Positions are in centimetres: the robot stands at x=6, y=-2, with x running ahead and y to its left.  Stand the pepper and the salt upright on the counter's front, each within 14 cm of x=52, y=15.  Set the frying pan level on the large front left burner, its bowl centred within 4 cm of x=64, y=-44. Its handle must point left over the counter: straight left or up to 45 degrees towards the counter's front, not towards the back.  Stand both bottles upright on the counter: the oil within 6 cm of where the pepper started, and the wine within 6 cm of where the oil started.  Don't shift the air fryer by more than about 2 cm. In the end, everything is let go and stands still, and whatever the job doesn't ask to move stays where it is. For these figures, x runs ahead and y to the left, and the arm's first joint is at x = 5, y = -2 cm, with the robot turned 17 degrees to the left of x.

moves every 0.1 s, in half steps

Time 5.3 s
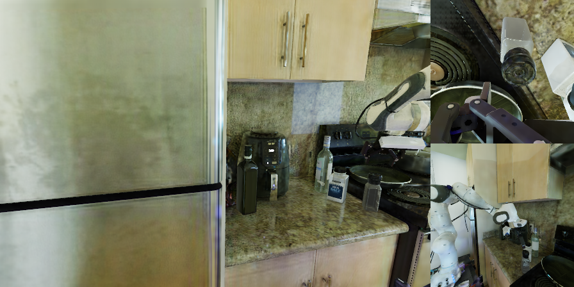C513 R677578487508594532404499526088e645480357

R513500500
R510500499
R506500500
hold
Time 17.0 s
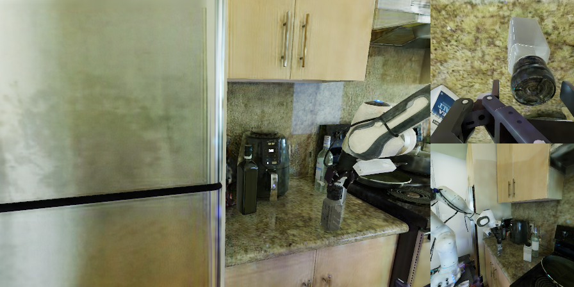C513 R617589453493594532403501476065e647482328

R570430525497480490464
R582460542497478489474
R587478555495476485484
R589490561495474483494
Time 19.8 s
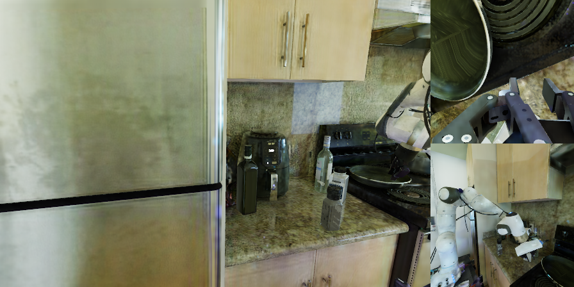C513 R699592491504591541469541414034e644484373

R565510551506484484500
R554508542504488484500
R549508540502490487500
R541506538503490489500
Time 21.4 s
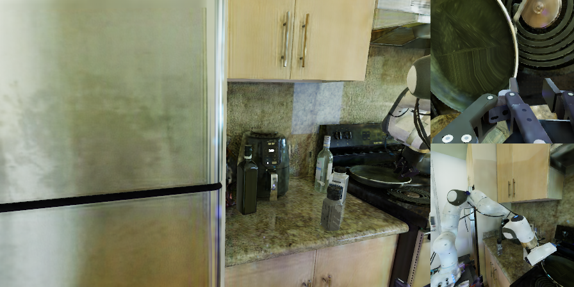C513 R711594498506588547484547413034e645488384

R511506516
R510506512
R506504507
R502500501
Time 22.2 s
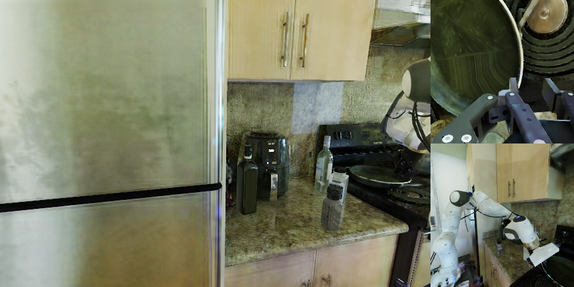C513 R713595501507588546486547413034e644490387

R497496497
R497496497
R497496497
R497496497
R497496497
R497498497
R497498497
R497500497
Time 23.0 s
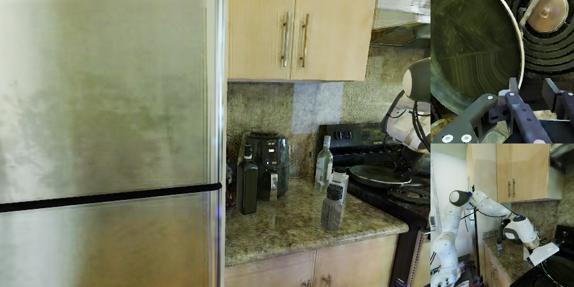C513 R712594501507588546485547413034e644490386

R499502496
R499504496
R499504496
R502524506
R505542517502500499500
R510560528
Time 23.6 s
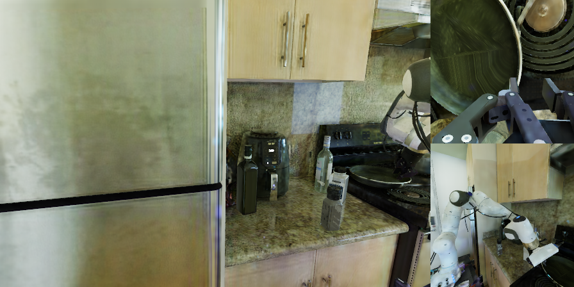C513 R712596500506589546484546413034e645490387

R516574539
R525580549505498494500
R530580558504498493500
R529580562504498493500
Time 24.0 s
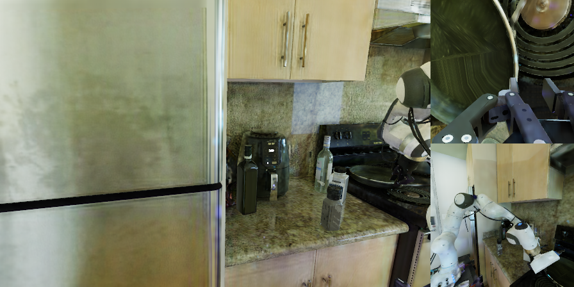C513 R712606503504589546483546413034e646494394

R530580564504498493500
R526560553504498493500e525550555
R525540543504498493489e524536539
R522522531506498492489
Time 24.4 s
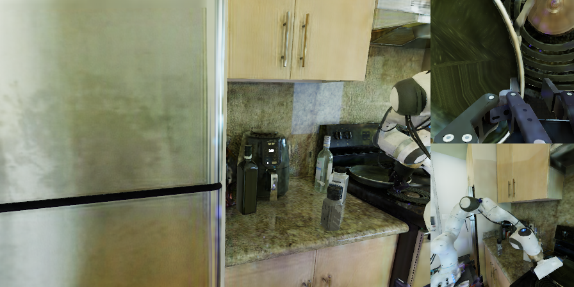C513 R713613508505589546483546413028e648499400

R520508523504498493491
R517510516502498493500
R515510514502498493500
R514510512503498495500
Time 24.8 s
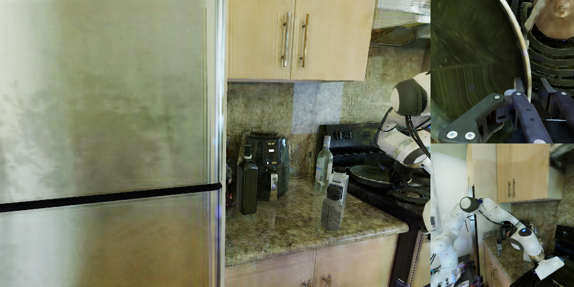C513 R714613509506588547484547413023e649500400

R510510512
R507508508
R504502505
hold
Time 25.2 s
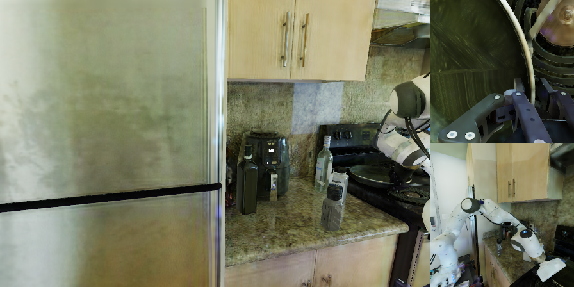C513 R715615510507588547486548413023e649501402

R496496501
R498498499
R498498499500500500478
R497498497500500500478
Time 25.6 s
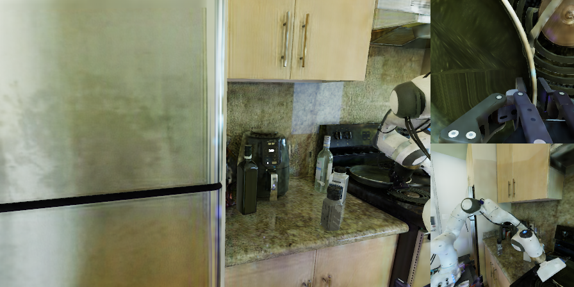C513 R715615511507588548485548414015e649502402

R497498497500500500481
R497498497500500500491
R497498497500500500493
R497498497500500500493
R497498497500500500493
R497498497
R497498497
R497498497
R497498497
R497454497
R497408497
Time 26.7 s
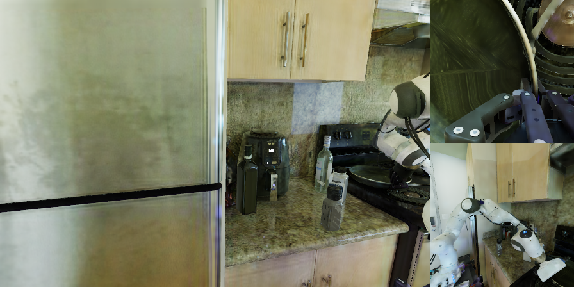C513 R715615511507588548485548414008e649502402

R497408497
R496414499
R496432499
R502450499
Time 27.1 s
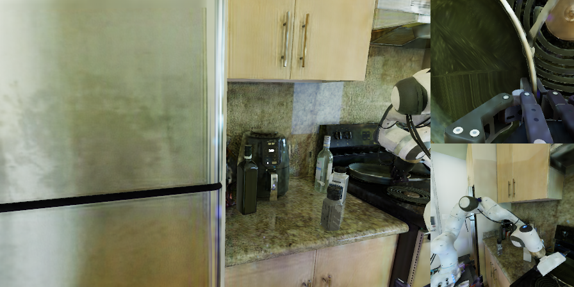C513 R715607510507588547487548413009e648498399

R502462499
R502476501
R501490502
hold
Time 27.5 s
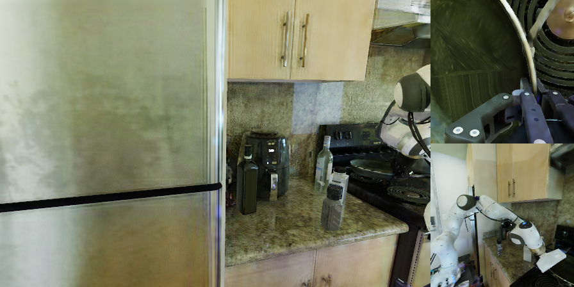C513 R715602510507588548485548414009e647496396

R499504504
R501506504
R504504505
R506502505
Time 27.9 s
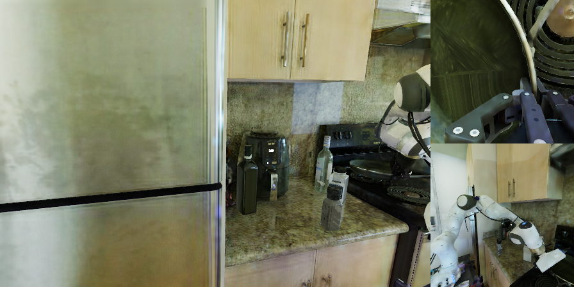C513 R714603510507588548485548414009e647496396

R506502505
R506502505
R506502505
R506502505
R506502505
R506502505
R506500505
R506498507
R504498507
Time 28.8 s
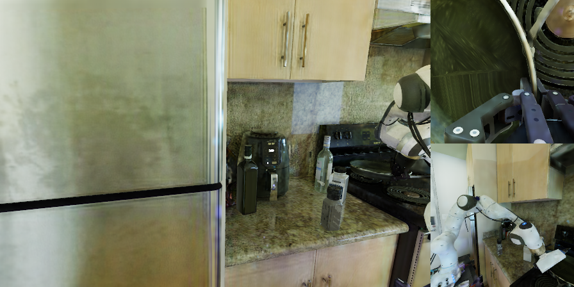C513 R715603510507588547485548413009e647497397

R504498505
hold
hold
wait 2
R497500497501512498492
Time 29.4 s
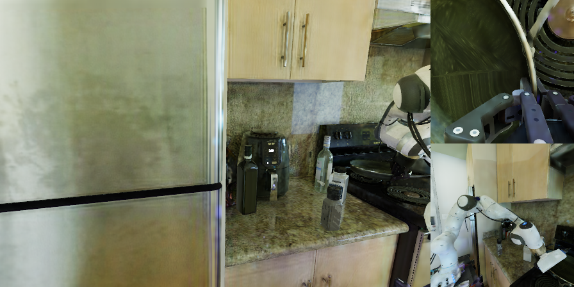C513 R715603511507588547485548414009e647497397

R494500493501524498492
R488500489501540498492
R480504481499548498492
R474506476499554498492
